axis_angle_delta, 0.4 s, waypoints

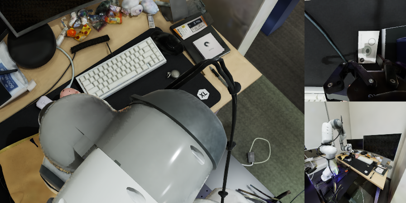R 410 28 21, 0 0 -100, 19 98 0, 60. Camera 125 12 936, 25 -25 -93, -71 -71 0

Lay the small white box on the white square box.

position: 0.0 0.0 0.0; gripper: 2.0
